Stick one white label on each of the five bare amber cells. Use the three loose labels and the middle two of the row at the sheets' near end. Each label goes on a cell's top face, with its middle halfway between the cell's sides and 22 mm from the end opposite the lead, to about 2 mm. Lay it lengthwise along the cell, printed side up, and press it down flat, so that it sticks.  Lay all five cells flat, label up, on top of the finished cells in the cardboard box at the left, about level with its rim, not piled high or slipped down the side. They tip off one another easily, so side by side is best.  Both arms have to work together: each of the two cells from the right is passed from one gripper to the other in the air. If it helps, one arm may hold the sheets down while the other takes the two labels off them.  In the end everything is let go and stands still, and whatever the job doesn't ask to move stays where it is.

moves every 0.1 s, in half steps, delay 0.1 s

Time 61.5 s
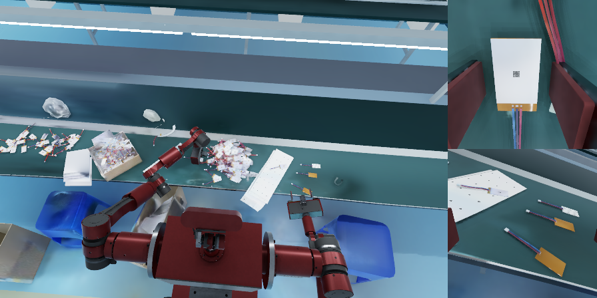C559 R608807366509535593596472502091e617806223 L467836432500600501483501402035e419768370

L500500500500500500494
L500500500500500500495
L500500500500500500495
L502500500500500500495
L500488500500500500505
L500476500
L500474502
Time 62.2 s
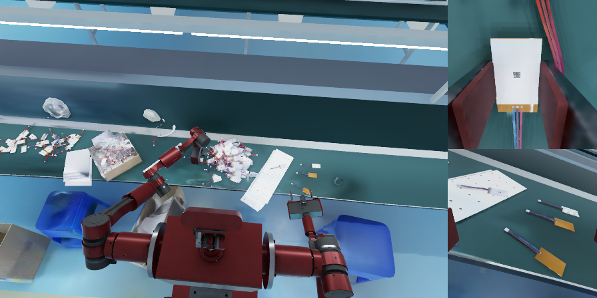C559 R608807366509535593596472502091e617806223 L467835432500600501482501402027e419768370

L500472502
L500478500
L500492500
hold
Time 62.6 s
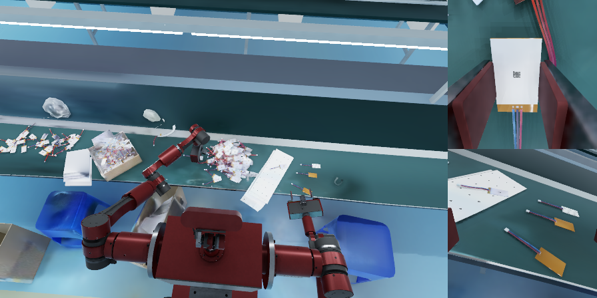C559 R608807366509535593596472502091e617806223 L467830432500600501482501402027e418766371

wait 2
L496498502500498500500e500498502
L479498507500490502500e492498503
L457498515498478502500e479496507
L436494522498468502500e467496510
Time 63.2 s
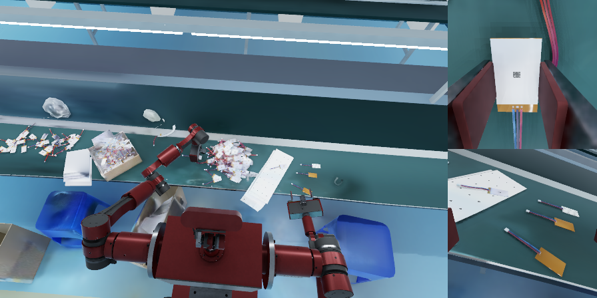C559 R608807366509535593596472502091e617806223 L464830433499600500488500401027e416766371

L416490526498458504500e455496511
L400488529498450504500e445494512
L386482530500444504500e435492511
L371478531500438504500e429490511
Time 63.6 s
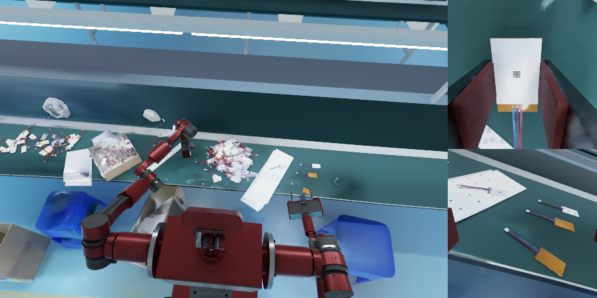C559 R608807366509535593596472502091e617806223 L444827438497600498523499403027e406765373

L362472528498434504500e425486509
L356466524500430504500e421484506
L350460521502426504500e418482502
L347454515502424504500e416478500
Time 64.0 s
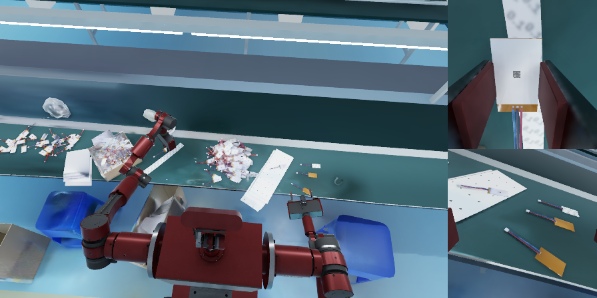C559 R608807366509535593596472502091e617806223 L414821444496600496570500428027e390762375

L349450509502424502500e416476498
L349446503502426502500e418474494
L354442498504428502500e418472490
L362442490504430502500e421474486
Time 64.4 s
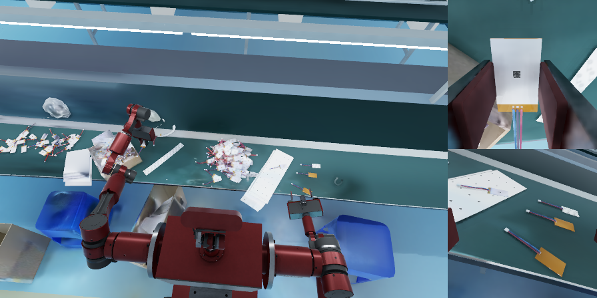C559 R608807366509535593596472502091e617806223 L382810445497600496598502479027e372757374

L371444485504432500500e427472485
L381444483504438500500e433474483
L393446480504444500500e441474484
L407450479504450500500e447478482
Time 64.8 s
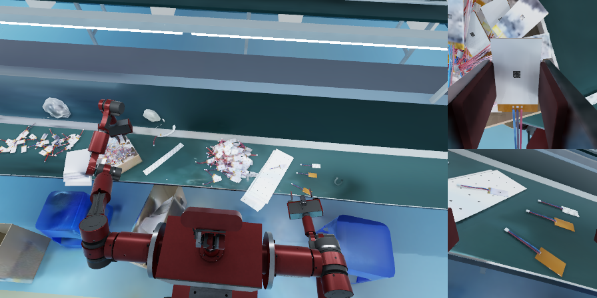C559 R608807366509535593596472502091e617806223 L355798442498600498595503530027e357752371

L421458480504458498500e457480485
L437466483504466498500e467484486
L457476487502476500500e477486490
L476486492500486500500e486490495
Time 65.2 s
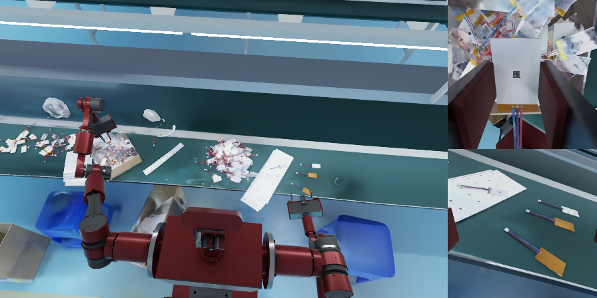C559 R608807366509535593596472502091e617806223 L339789438499600500582501557027e348748367

L490494497e496496498
hold
hold
hold
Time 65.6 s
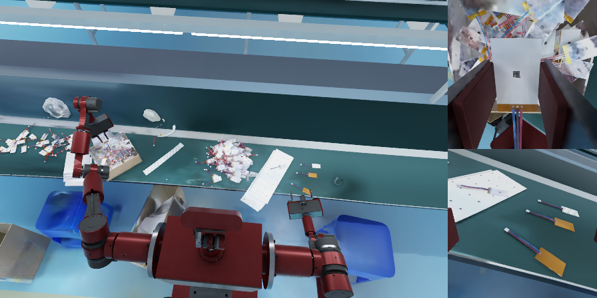C559 R608807366509535593596472502091e617806223 L337788437499600500580501560027e347748366

hold
L502550504e501526492
L500642504e504574474
L498658494e504582470
L501580490e503542482
L500516496
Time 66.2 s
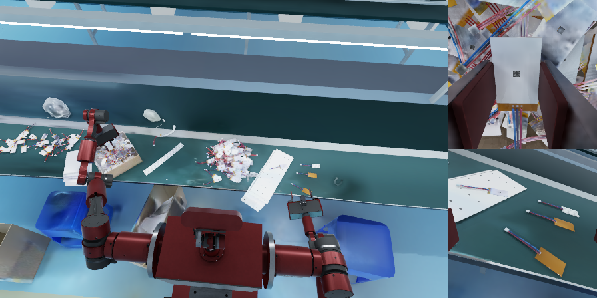C559 R608807366509535593596472502091e617806223 L337811437499600500580501560027e347758363

L500500502
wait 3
L500508500
L500518500
L500518500
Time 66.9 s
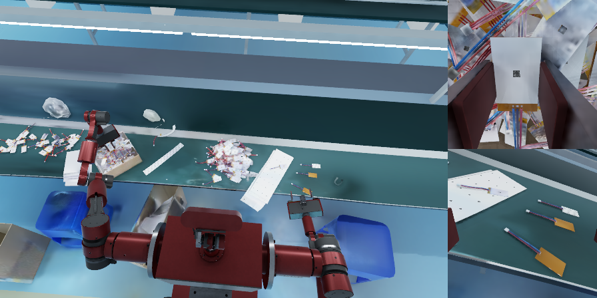C559 R608807366509535593596472502091e617806223 L337812437499600500580501560027e348759363

L500514500
L500506500500500500514
L502502500500500500506
hold
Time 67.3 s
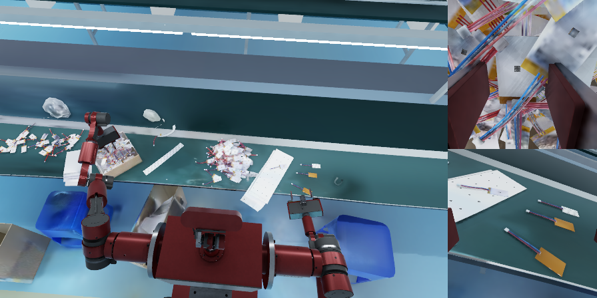C559 R608807366509535593596472502091e617806223 L337815437499600500580501561036e348760362

hold
hold
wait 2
L500490500
L498480500
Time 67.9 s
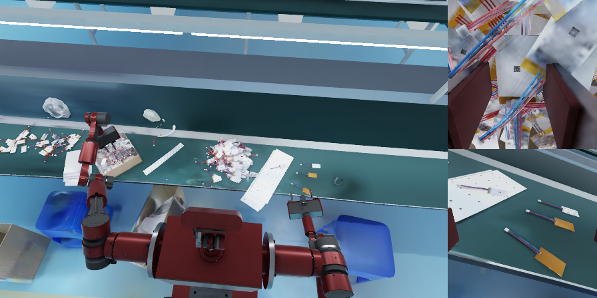C559 R608807366509535593596472502091e617806223 L337815437499600500580501560034e348760362

L500474500500500500508
L500472500500500500508
L500472500
L500472500
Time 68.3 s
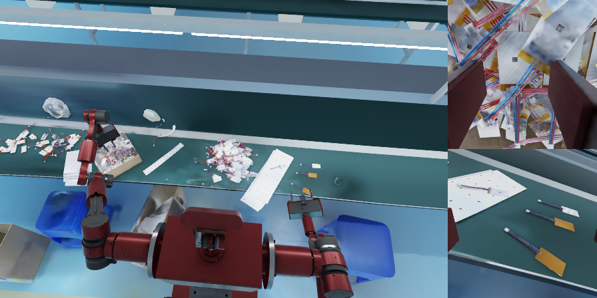C559 R608807366509535593596472502091e617806223 L337810437499600500580501560041e348758363

L500476500
L500488502
hold
hold
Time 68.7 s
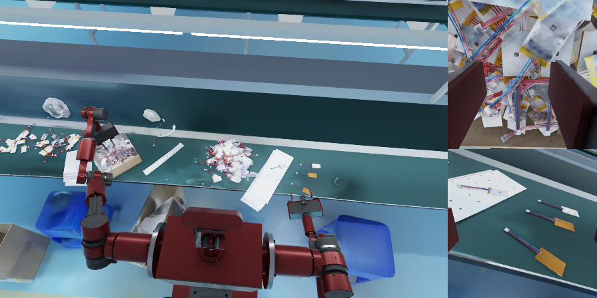C559 R608807366509535593596472502091e617806223 L337806437499600500580501560041e347756364

hold
R498502502e500502504
R491510507496500504500e497510516
R483518515489500507500e491520535
R474524522485498509500e488526551
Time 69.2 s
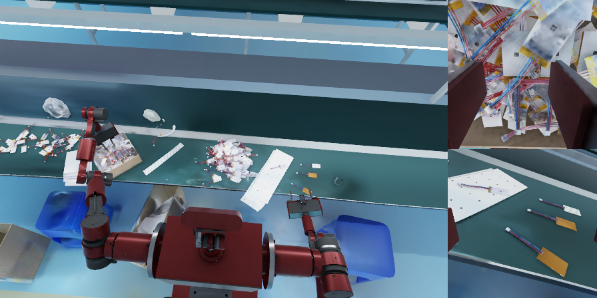C559 R607809367508537592596473502091e616807226 L337806437499600500580501560041e347756364

R462528527483496513500e485530563
R450530528481496515500e483532575
R442526528477492512500e480532587
R432522527475488512500e479528599
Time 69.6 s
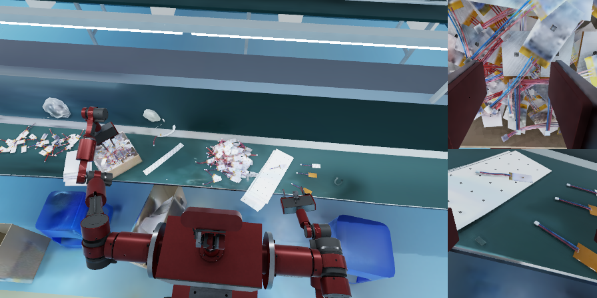C559 R598815372502551586598483508091e613814240 L337806437499600500580501560041e347756364

R426514525475488512500e479524603
R422508519475486510500e478518605
R421500510475482508500e478510605
R427494505476480504500e481504603
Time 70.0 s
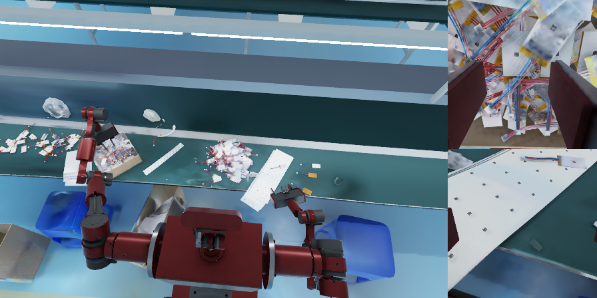C559 R582819376488567574598494521091e608818262 L337806437499600500580501560041e347756364

R434490499478480502500e481498599
R442486496482482501500e482494587
R452484493484484497500e484490577
R465484491486486497500e487490565
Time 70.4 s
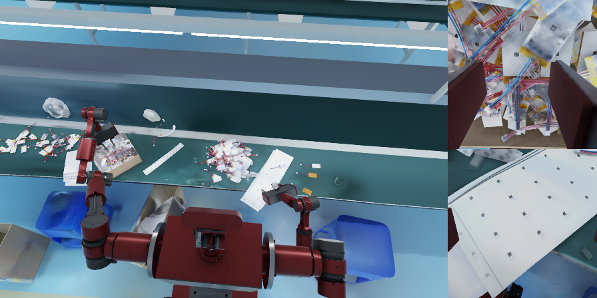C559 R568818375478578559594500535091e604818281 L337806437499600500580501560041e347756364

R474488494490490497500e491492547
R486492495494494498500e494494526
R496496498e497498508
hold
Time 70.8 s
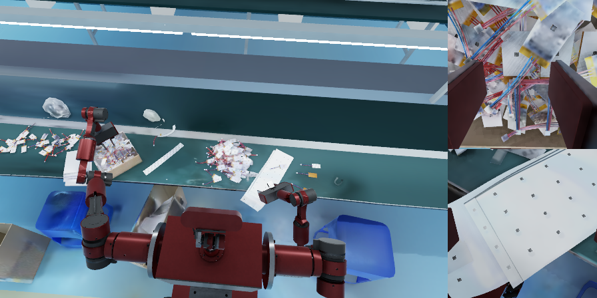C559 R563816373476582552591500541091e602816291 L337806437499600500580501560041e347756364

hold
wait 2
R482510497494494500500e495498512
R445536482474474492500e485488547
R419556460455452483500e476474588
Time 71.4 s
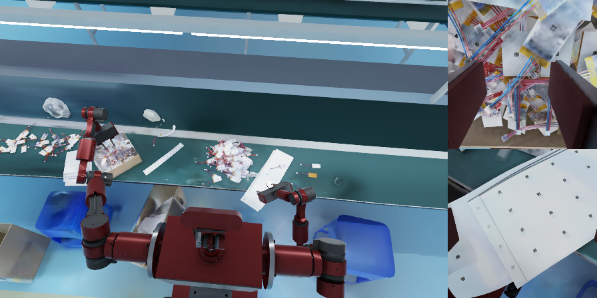C559 R560818372475585546589502546091e601815295 L337806437499600500580501560041e347756364

R424552444446442472500e470460610
R452534440446442464500e470450614
R483512451456454465500e473452594
R500500472472472476500e484466559
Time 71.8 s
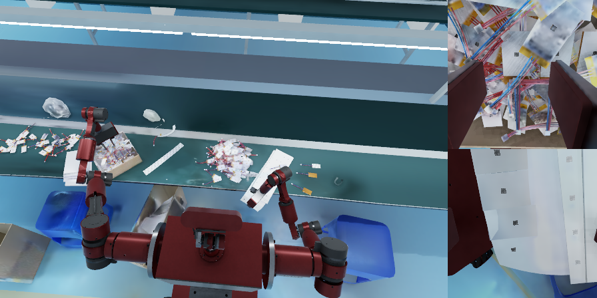C559 R547828360486599500565509576091e596808314 L337806437499600500580501560041e347756364

R501496492489490491500e494486524
hold
hold
hold
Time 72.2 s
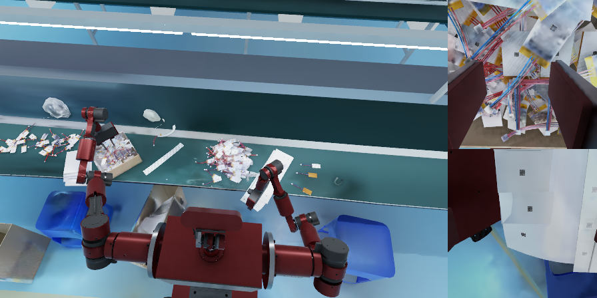C559 R547828358494599491559511580091e594804321 L337806437499600500580501560041e347756364

hold
R500504500500500500462
R500508500500502500462
R500510498500502500487
R498508498
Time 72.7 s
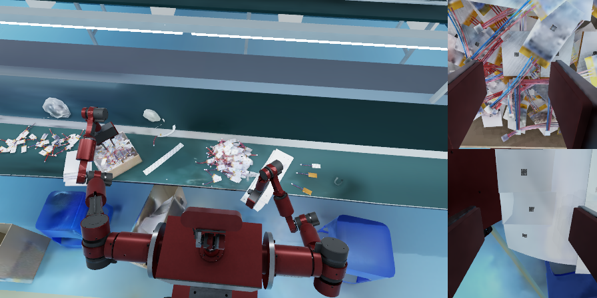C559 R547828358493599490559512580056e593804321 L337806437499600500580501560041e347756364

R498506500500502500500
R500506500
R500506500
R500506500
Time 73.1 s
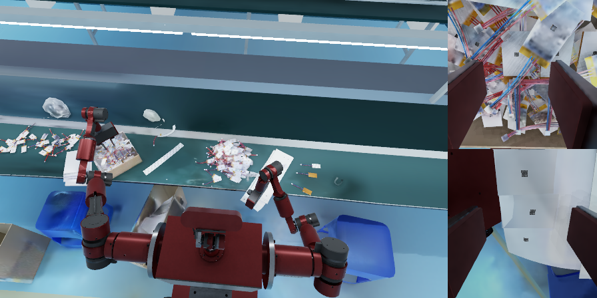C559 R547830358493599491560512579054e594805320 L337806437499600500580501560041e347756364

R500506500
R500506500
R500506500
R500506500
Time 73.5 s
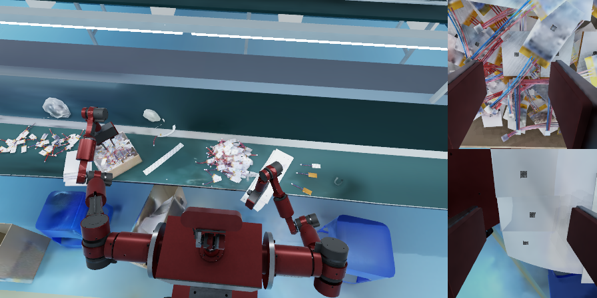C559 R547831358493599491560512579054e594805319 L337806437499600500580501560041e347756364

R500504498
R500504498
R500506500
R500504500
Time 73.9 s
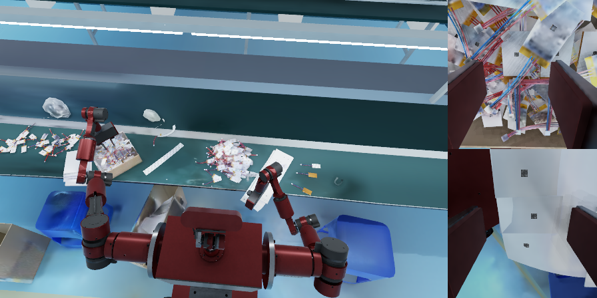C559 R546832357493599491560512579054e594806319 L337806437499600500580501560041e347756364

hold
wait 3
R500506502
R500512504
R500512502
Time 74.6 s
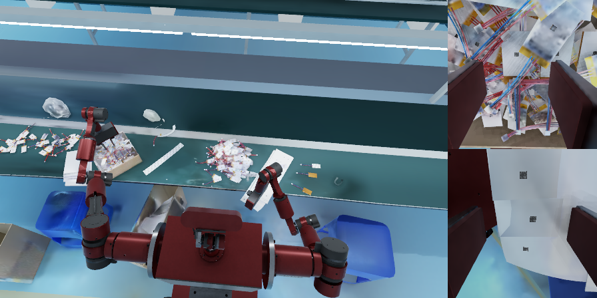C559 R546833358493599491560512579054e594806318 L337806437499600500580501560041e347756364

R500510500
R500506500500502500483
R500502500500502500483
R500500500500500500495
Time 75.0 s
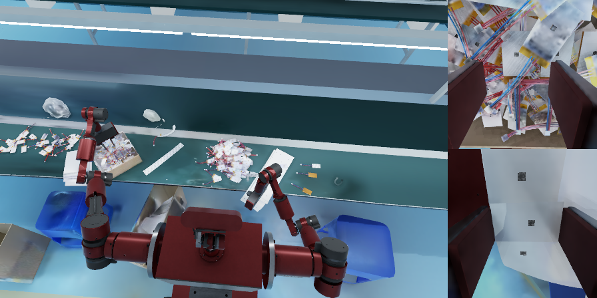C559 R546835358493599491560512579042e594806317 L337806437499600500580501560041e347756364

hold
hold
R500500500500500500506
R500494500
R500490500
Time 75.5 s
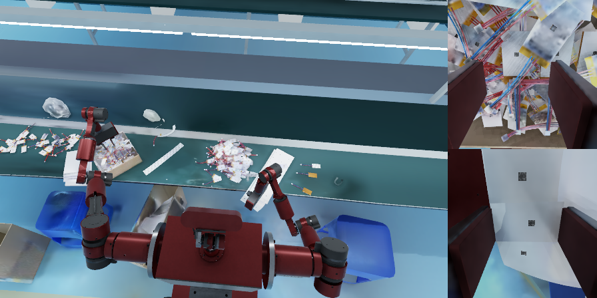C559 R546835358493599491560512579042e594806317 L337806437499600500580501560041e347756364

R500490502
R500488502
R502480502
R502474502
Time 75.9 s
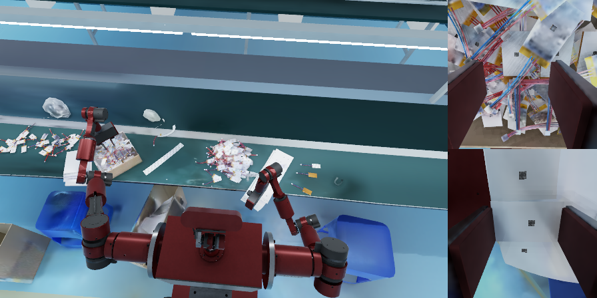C559 R547833358494599490560511579041e594806319 L337806437499600500580501560041e347756364

R502472502
R502474504
R500482502
R500492500
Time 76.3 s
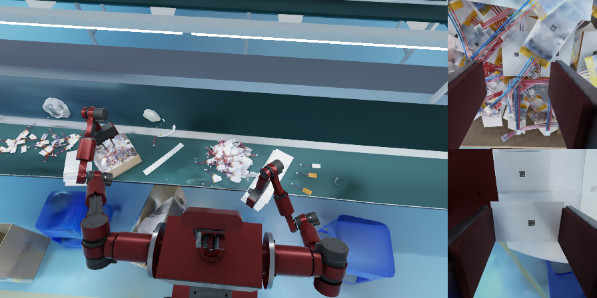C559 R547827358494599491560511579041e593804321 L337806437499600500580501560041e347756364

hold
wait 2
R514500507500508500500e510500499
R552504526500532498500e532500496
R601510543498558494500e559500494
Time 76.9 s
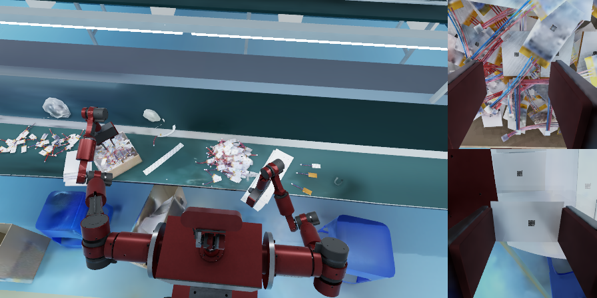C559 R550827360493599491565511575041e595803322 L337806437499600500580501560041e347756364

R641510552499578492500e579496490
R665506550499590492500e589494484
R676500541499590492500e591490482
R666494530501580492500e584486480
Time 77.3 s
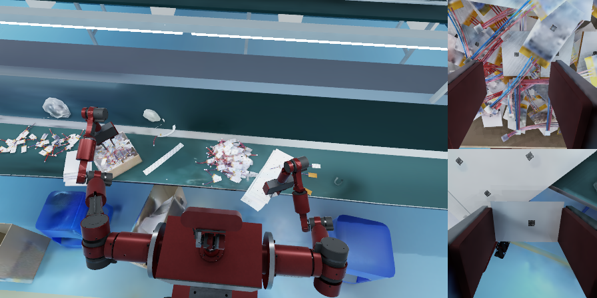C559 R581828370494600494597507523041e611802320 L337806437499600500580501560041e347756364

R635492520503564492500e565488483
R584494508502540496500e541492487
R532498502500514498500e516496495
R504500500
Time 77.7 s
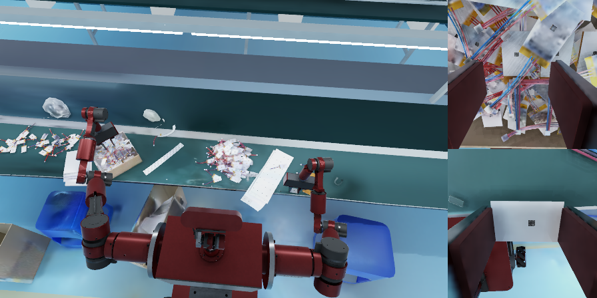C559 R605826374496600497598503483041e624800316 L337806437499600500580501560041e347756364

R500500500
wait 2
R544508503502520498500e519500485
R628524505504560494500e557498460
R646524498503566492500e563494454
